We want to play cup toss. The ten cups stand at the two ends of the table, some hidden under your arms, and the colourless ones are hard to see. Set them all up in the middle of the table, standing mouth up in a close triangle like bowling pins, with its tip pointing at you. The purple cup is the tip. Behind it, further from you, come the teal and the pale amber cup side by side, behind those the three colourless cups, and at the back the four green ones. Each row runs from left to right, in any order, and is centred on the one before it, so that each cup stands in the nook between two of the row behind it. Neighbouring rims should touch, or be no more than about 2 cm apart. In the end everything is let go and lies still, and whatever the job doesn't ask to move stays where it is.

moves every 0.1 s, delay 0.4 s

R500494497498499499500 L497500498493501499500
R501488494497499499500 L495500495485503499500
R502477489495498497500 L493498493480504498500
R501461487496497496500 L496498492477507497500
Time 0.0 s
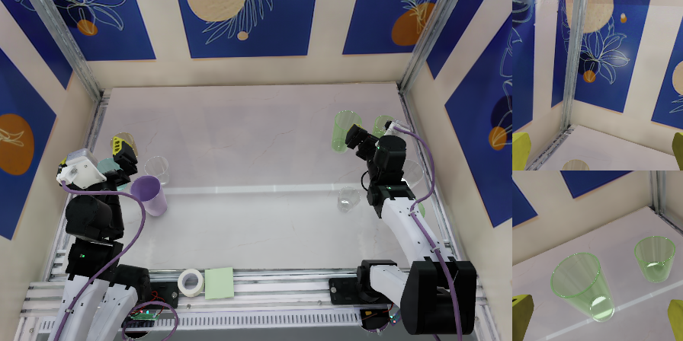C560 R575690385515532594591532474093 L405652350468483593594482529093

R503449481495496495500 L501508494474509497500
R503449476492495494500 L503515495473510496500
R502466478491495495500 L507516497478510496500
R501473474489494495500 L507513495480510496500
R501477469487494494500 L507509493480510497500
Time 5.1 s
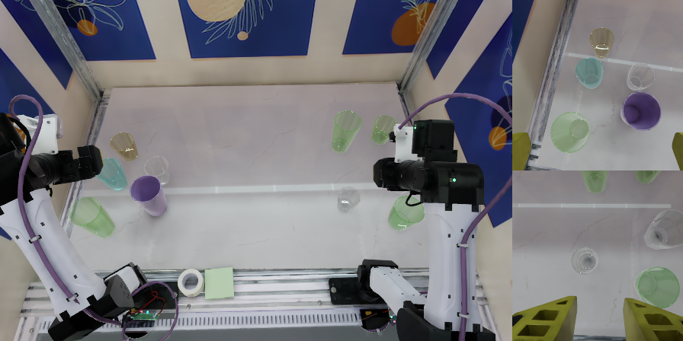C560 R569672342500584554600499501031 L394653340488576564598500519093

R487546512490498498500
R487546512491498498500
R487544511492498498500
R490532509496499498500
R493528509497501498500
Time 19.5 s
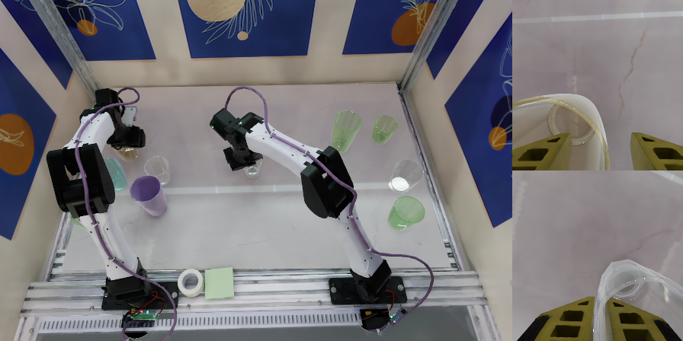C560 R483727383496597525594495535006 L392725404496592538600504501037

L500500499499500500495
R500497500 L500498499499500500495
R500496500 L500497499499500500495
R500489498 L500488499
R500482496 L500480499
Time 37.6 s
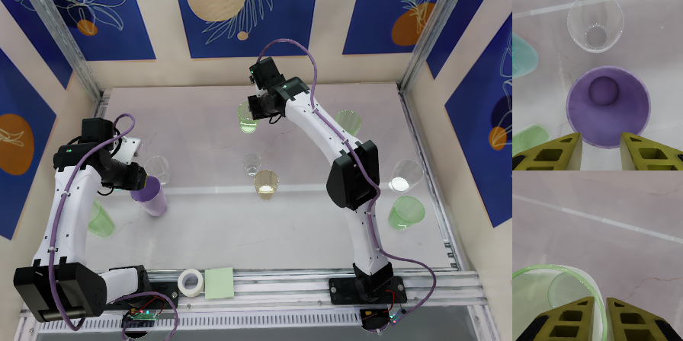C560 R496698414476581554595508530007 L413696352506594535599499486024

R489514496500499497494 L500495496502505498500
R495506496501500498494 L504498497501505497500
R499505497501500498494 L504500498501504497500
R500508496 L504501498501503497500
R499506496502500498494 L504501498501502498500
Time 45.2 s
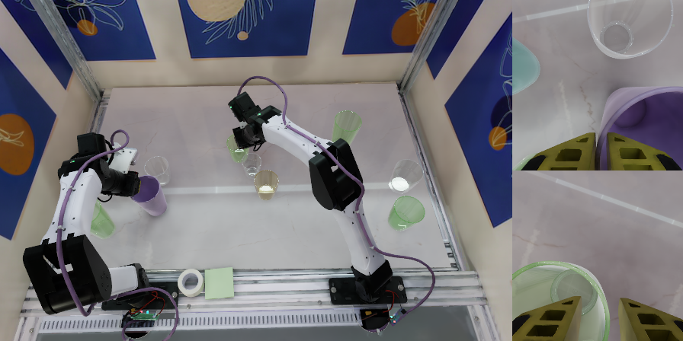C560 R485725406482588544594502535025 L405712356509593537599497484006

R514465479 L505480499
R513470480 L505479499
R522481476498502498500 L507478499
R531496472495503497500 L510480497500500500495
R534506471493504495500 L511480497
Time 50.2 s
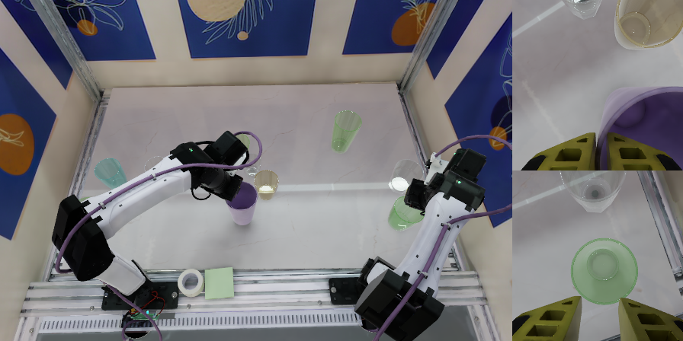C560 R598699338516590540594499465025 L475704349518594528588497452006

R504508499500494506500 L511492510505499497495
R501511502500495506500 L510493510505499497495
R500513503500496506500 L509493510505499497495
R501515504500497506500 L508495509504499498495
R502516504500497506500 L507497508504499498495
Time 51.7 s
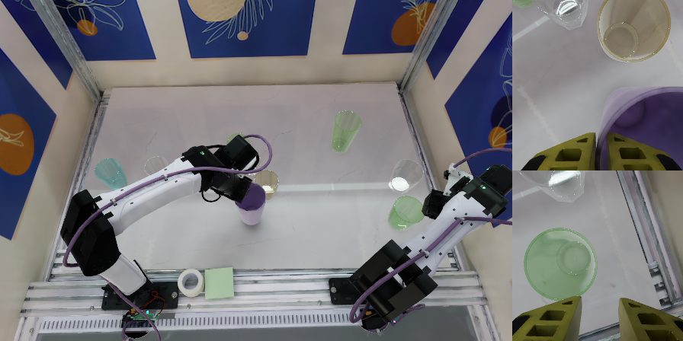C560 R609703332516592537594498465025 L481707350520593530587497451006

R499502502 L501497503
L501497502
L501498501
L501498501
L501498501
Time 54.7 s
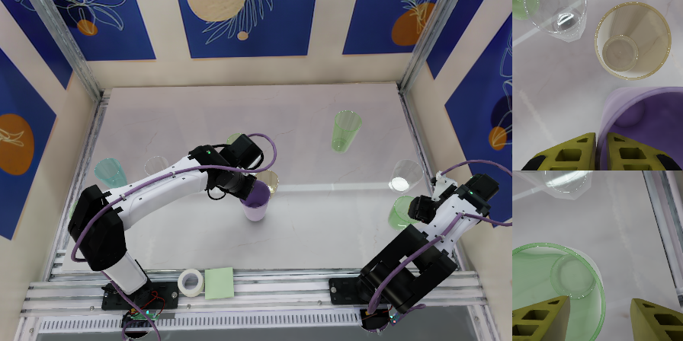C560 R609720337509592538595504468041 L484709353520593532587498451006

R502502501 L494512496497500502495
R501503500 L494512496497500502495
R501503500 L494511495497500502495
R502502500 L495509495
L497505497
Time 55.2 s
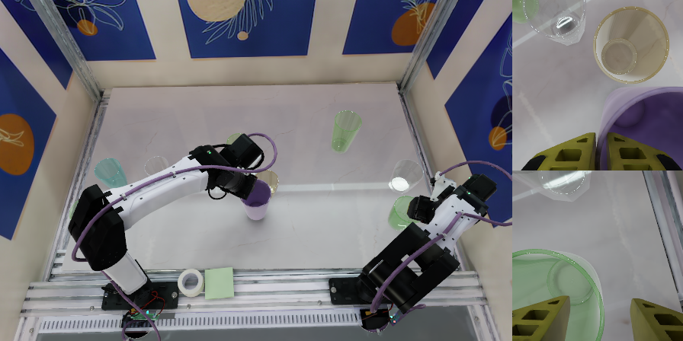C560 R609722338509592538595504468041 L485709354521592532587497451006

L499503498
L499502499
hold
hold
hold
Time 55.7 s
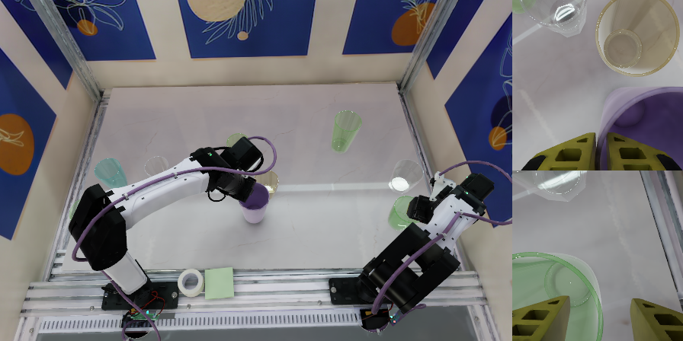C560 R610722338511592537594503466041 L483711353519593531587498451006

hold
R499500500500499501460 L500500500500499500520
R499500500500499501460 L500500500500499500520
R499499500500499501482 L500499500500499500516
hold
R499498500 L500498500
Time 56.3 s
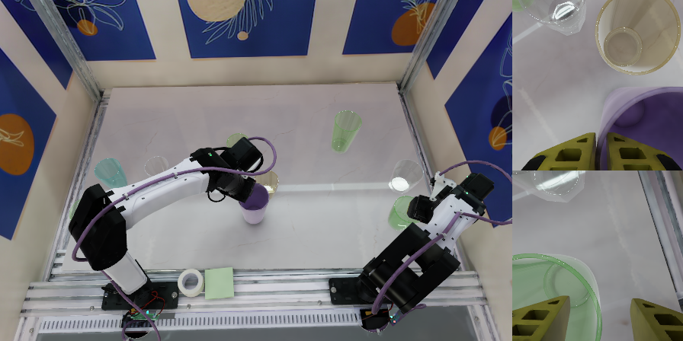C560 R610722338511592537594502466041 L483712352519593530587498451006

R499497500 L500497500
R498489500 L498490498
R498482501 L496483495
R489474507 L491470492
R481467514501498500496 L485457490
R471471519501497500496 L476456491501498499500
R466476519501499500496 L466460492501497499500
R467479518501500499496 L462469493
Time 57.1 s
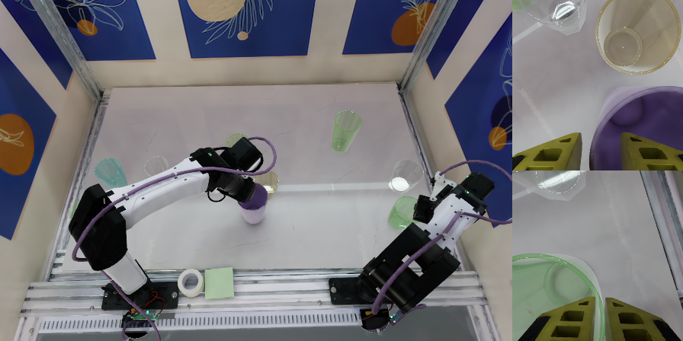C560 R609721338510592537594503466006 L483712352519594530587498451024

R468482519501501499496 L457479494499497501500
R471482521502502498496 L454486495499498502500
R471482523503502498496 L450491495499497502500
R483484517503504498496 L464493492
R484485519503504498496 L466494492499500502500
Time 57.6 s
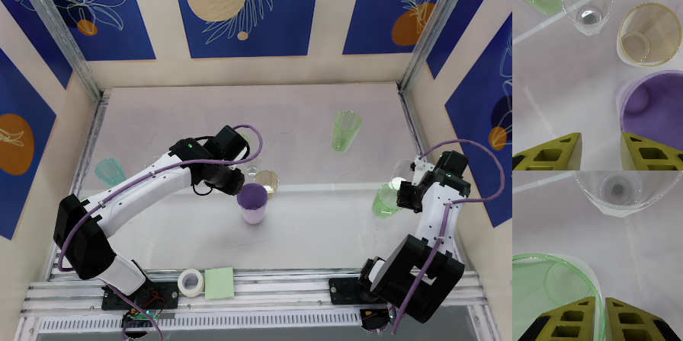C560 R597717346505593537597504476006 L476701353519593532589497454024

R481486523503503498496 L464495493498499501500
R473486529503500498496 L454496495498497501500
R483486524504501498496 L466494493
R484485526505502498496 L468493492499499501500
R481484529506501498496 L467494492499499500500
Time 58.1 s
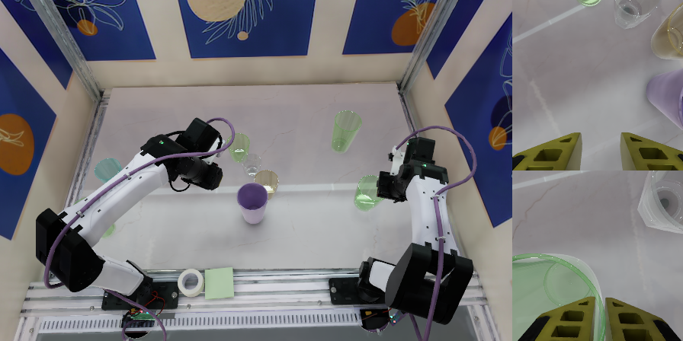C560 R583715353503593536598504481006 L461699355517593534592498460024

R472484535506498498496 L457496494499497500500
R481484529507500499496 L468495492
R482484530507501499496 L471495491499499500500
R479484532507500498496 L470495492499499500500
R470483537507498498496 L460496493498497500500
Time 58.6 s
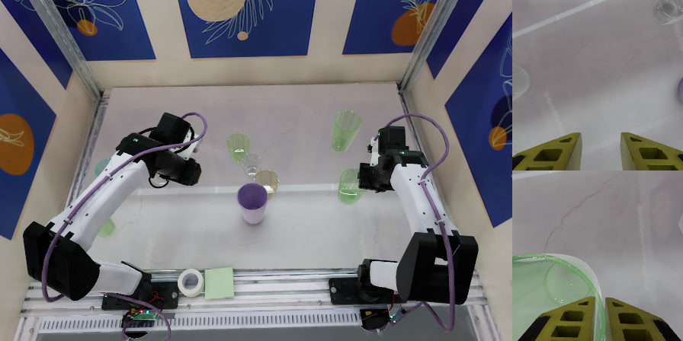C560 R571715360501594533599503488006 L445699358514593535595498468024

R479485530507499499496 L471495492
R481484530507500499496 L474495491499500500500
R478484532507500499496 L472495492499499499500
R468484537506497499496 L463495494499497499500
R477486529506498500496 L473495492
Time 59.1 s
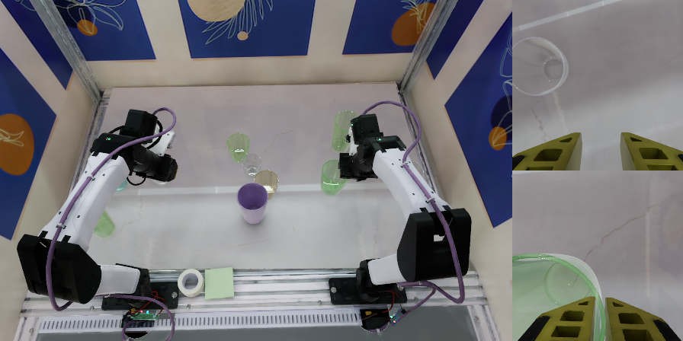C560 R559715368499594533600503495006 L430699361511593536597498477024

R478486529506499500496 L477495493499500499500
R476485530506499500496 L475495495499499499500
R467485535506497500496 L465495498499497499500
R476487526505498500496 L476496498
R478488525504499500496 L478495500499500499500
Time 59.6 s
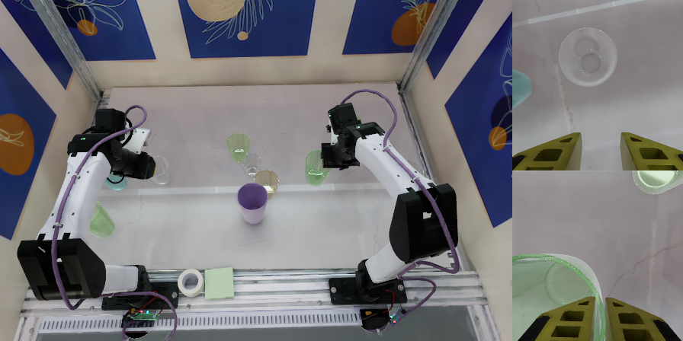C560 R549714376497594534600503501006 L416698362508593537599498484024

R476487527504499499496 L475493502500500498500
R467486532504497499496 L465491504500497498500
R476489521503498499496 L476492502
R478491518501499499496 L479493502500500499500
R478491520501499499496 L477493502500500498500
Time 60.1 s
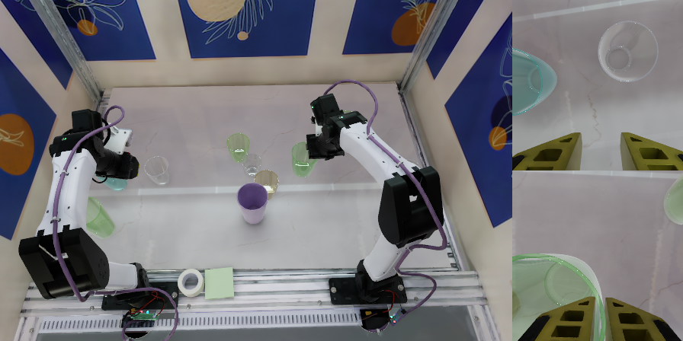C560 R538713385494593535600504507006 L404699362506593537599498490024

R470490527502498499496 L466492504500498498500
R478492519 L477493502
R479494516500499498496 L481496502499500498500
R482495515 L484497502
R479495519501500498496 L479497504500500498500
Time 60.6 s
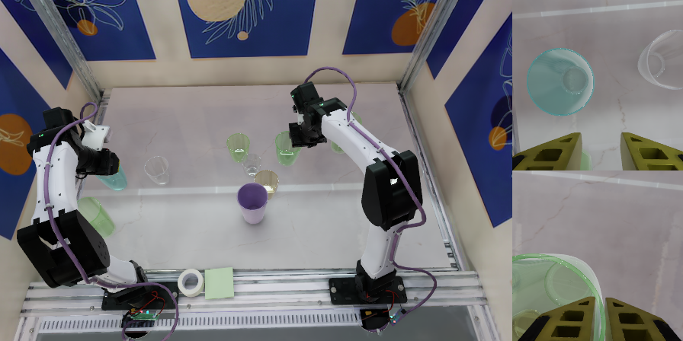C560 R525712395491593537599504513006 L389699365503593538600498497024

R481498514 L481498503
R488497509 L489496503
R494499508 L494497504501501499500
R497500507501502498496 L497498505
R498502507 L498500505
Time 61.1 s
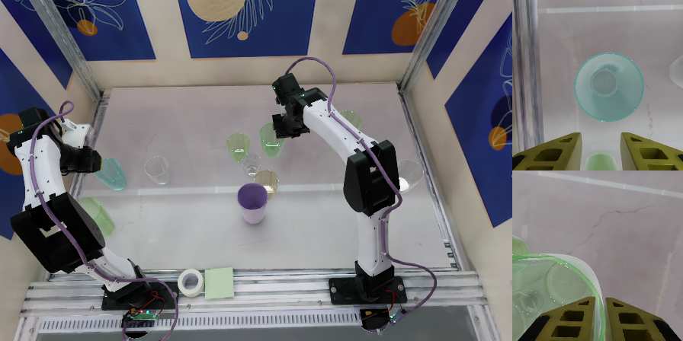C560 R516712402489592537598504517006 L378700367502593537600498501024

R497503507501501499496 L497501506
R496501508 L496501507
R495500509 L496502507502500499500
R493499510503501500496 L496503507
R493497510504501500496 L498501506
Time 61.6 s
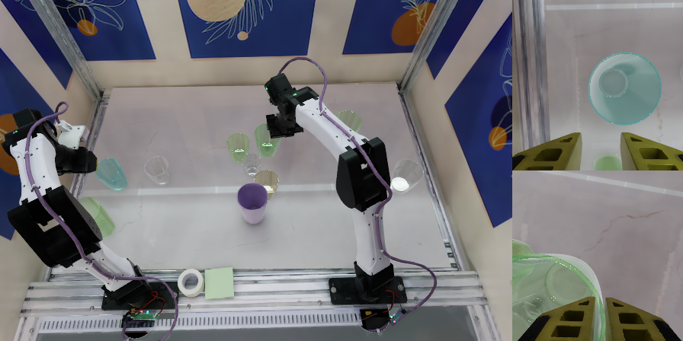C560 R511714404490593536598504518006 L374702367502593536600497501024

R494494510504501500496 L500500505
R496491510504501501496 L501498504
R497491511505501501496 L502498503
R498491510504501501496 L502498502
R498492510504501500496 L502498502
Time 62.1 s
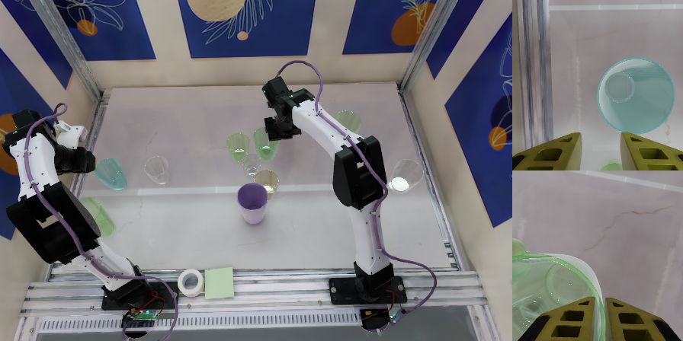C560 R510718404491594533598503519006 L372704369502593536600497502024

R498492510504501500496 L502498502
R500496506503501500496 L501498502
R500499503 L500498501
L500497501
L500497501
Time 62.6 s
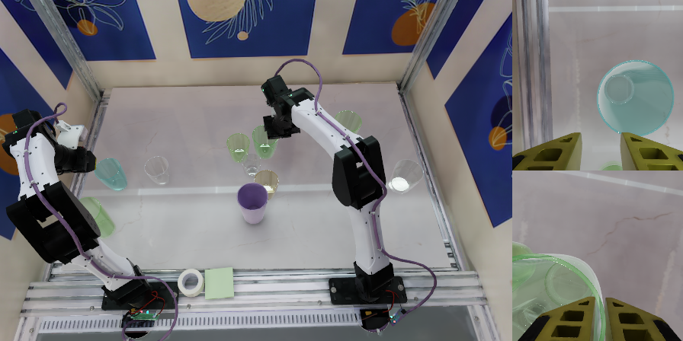C560 R510717405490593535598503519006 L372704369502593537600497502024

L500497500
L500498500
hold
hold
hold
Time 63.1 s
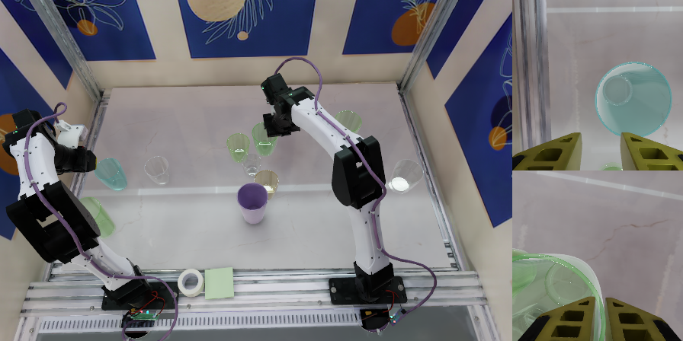C560 R509716406490592537598503519006 L372704370503593538600496501024

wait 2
R499504498 L500509502499500500517
R498507497 L500517505499500500516
R498510496 L500526508500500500509
R498513495498500499496 L501532509
R500510495 L501528507
R500509497 L501524509
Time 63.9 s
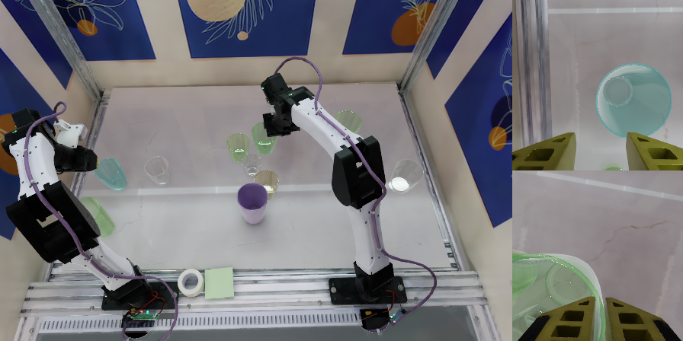C560 R509715407490592538598503518006 L372704370503593538600496501036

R501511497 L501521510
R501512497 L503519508
R501512496 L504520506
R501511496 L504518506
R501511496 L504518505
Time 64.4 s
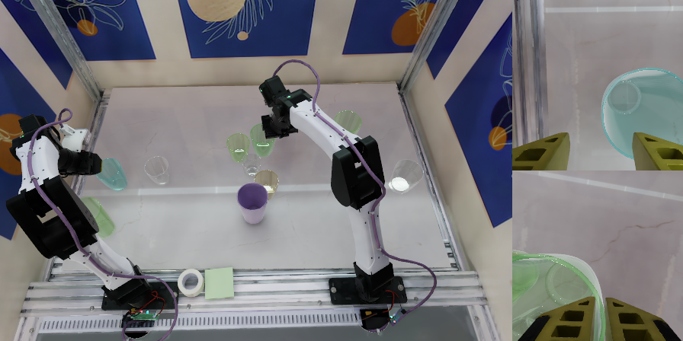C560 R508717406490592538598503519006 L371711371503593537600496501040

R502511496 L505517504
R502511496 L505517504
R502511496 L505517504
R502510496 L505517503
R502508497 L505515502
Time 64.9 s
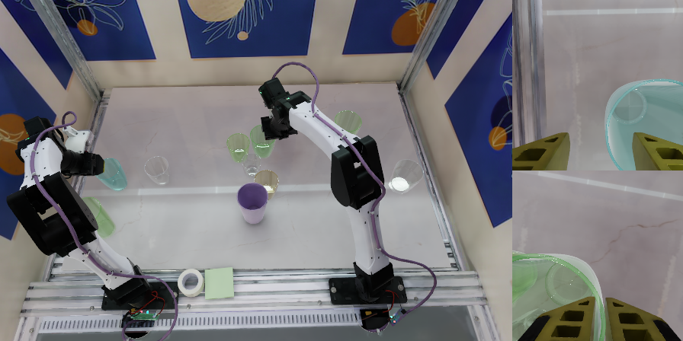C560 R508719406490592538598503518006 L370715374503592539600497501040

R502508497 L505513501
R502508496 L505511501
R502508496 L505511500
R502507496 L506511500
R501504498 L506511499
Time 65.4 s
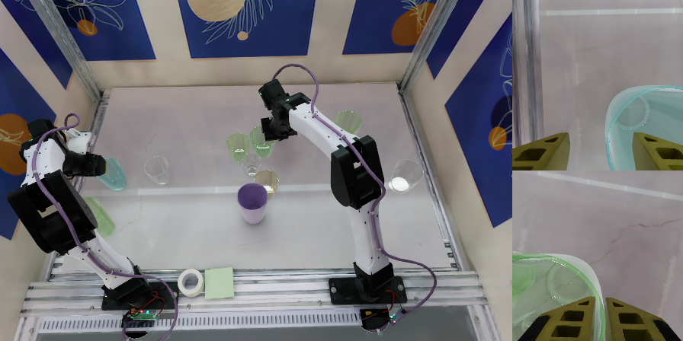C560 R508720406490592538598503518006 L370718375503592539600497501040

R500502499 L505509499
L501505500
L499502500
L498500500
hold
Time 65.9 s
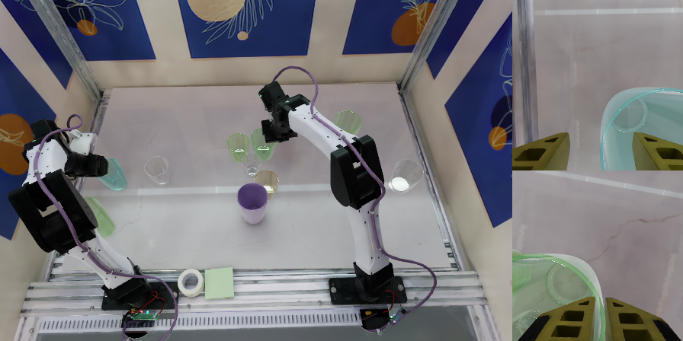C560 R508722405491593537598503518006 L371719375503592539600496501040

hold
hold
hold
hold
R500499500500500499521 L500500499499500500460
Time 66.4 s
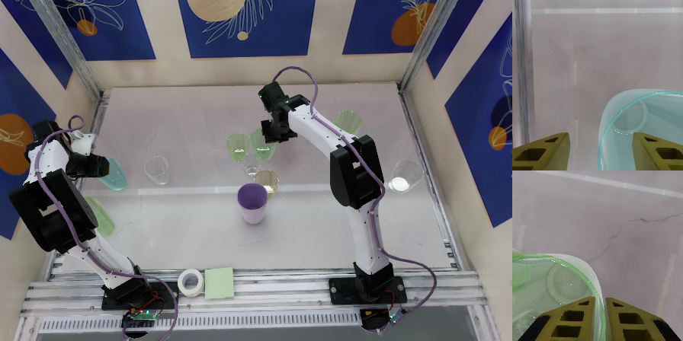C560 R508722405491593537598502519006 L372720375503592538600496502040

R500499500500500499521 L500500500499500500460
R500499500500500499516 L500500500499500500482
L501500499
R501497500 L501499499
R501495500 L501497499
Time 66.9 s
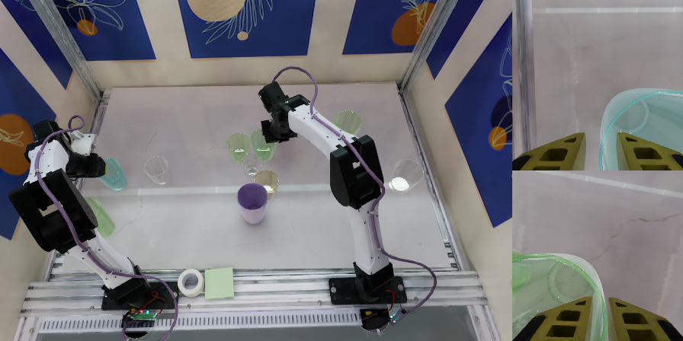C560 R508722405491593537598502518017 L372720375502592538600496502012

R501488497 L501491499
R502481494 L501485499
R507468488 L505474497500501499496
R511456483 L510464494500502499496
R523452479501502501500 L520463488501504499496
R533447477503502502500 L528461483502505500496
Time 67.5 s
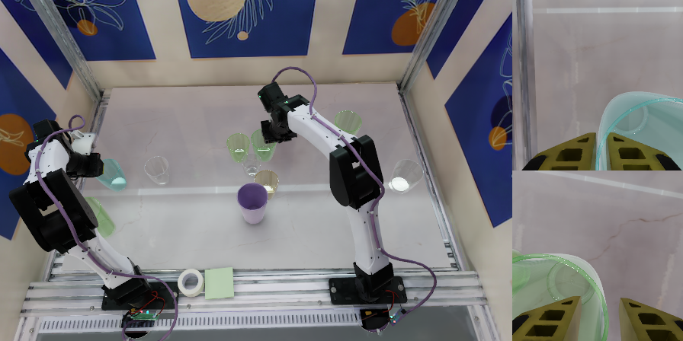C560 R508722405492593537598502518025 L372720375502593538600497502005

R534451480504503502500 L528464482502505500496
R542466479501503501500 L531470479502506500496
R547480479 L534480475501506500496
R551488476498502499500 L539486471500507499496
R550485477500501501500 L540487471500508499496
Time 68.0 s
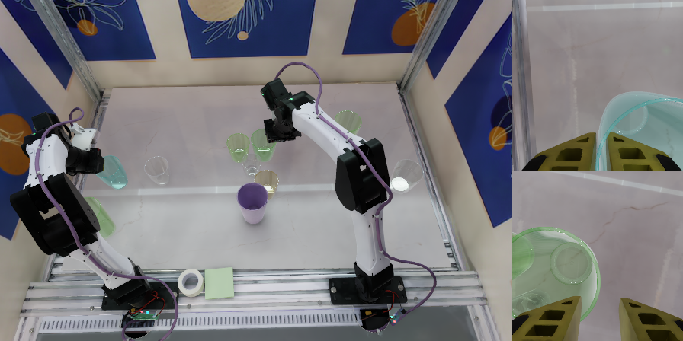C560 R511714401492593537598502518025 L376712374504593537600496499005

R546480478502501502500 L539488473501508500496
R544478480503500503500 L538490474501508500496
R528480487504499503500 L526492480501505500496
R527482488504498504500 L526492483501504499496
R529485486504499504500 L529494483501505499496
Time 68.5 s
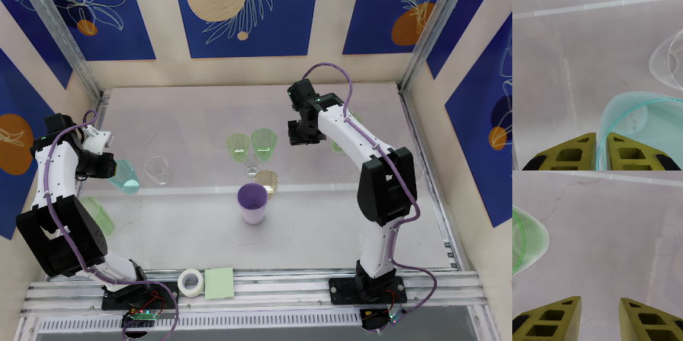C560 R530711394497594535600499510025 L389707366507593536599496489005

R537485482503499504500 L538495481501507499496
R528483487504499503500 L527492485502504500496
R528482488505499503500 L527492488502504500496
R529485485504499503500 L529494490502504500496
R536487481503499503500 L537496489501506500496
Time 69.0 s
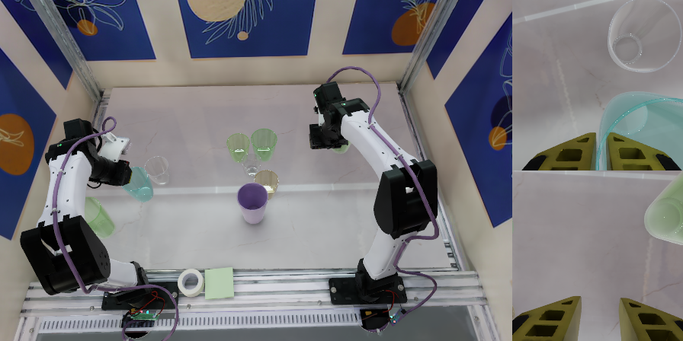C560 R544709389499594534600499505025 L402707361511593534598496479005

R528485486504499503500 L526494491502503499496
R527485485504499503500 L524492496503503499496
R528487483503498503500 L526493498503503500496
R534488479503499503500 L535494500503506500496
R526488483503499503500 L525494501503504499496
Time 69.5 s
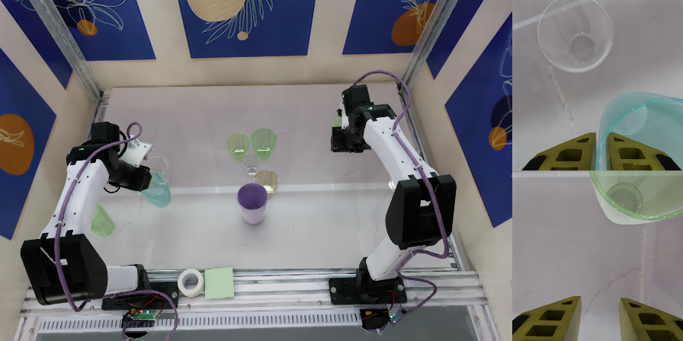C560 R557708385500594535600500500025 L415708358514594532595496469005

R524488482503498503500 L523494507504502499496
R525488480502497503500 L525494513504503499496
R532490476502498503500 L534494517504505499496
R524490479502498502500 L525491517505503499496
R522490478501497502500 L524487521507502498496
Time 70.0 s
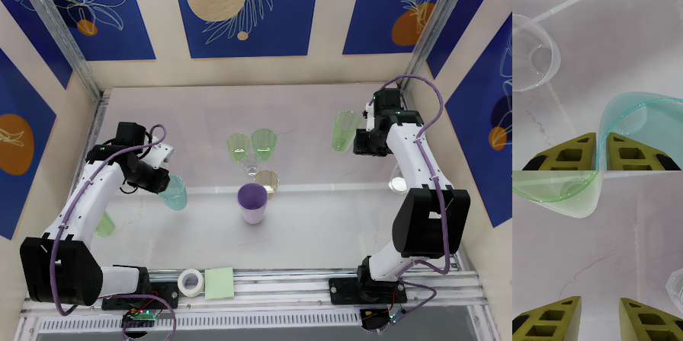C560 R573705381503593537600500492025 L428708356518594529591496459005

R522491477501497503500 L527486524508503498496
R529491474501498503500 L535487527507505498496
R522490477501498503500 L526488523506503498496
R519490478501496503500 L525489523506502498496
R520489478501496503500 L528489522506503498496
